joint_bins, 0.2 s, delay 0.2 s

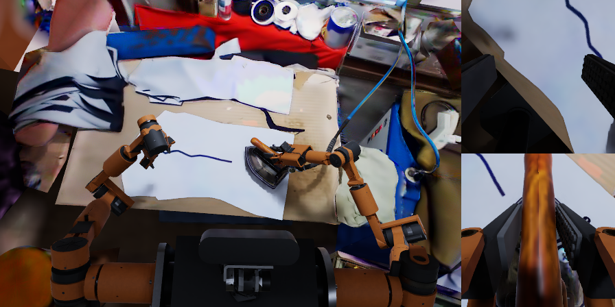R joints 130 -68 -120 -88 57 75 -17, 508 -118 136, 38 56 -73, 76 -64 -10, 31. L joints -125 -82 137 -119 -34 135 -113, 432 290 231, 7 9 -99, 76 -65 -1, 72. Camera -29 24 1380, 39 1 -92, 2 -100 0

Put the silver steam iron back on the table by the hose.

116 149 144 113 130 132 132 0 128 128 128 128 128 128 128 254
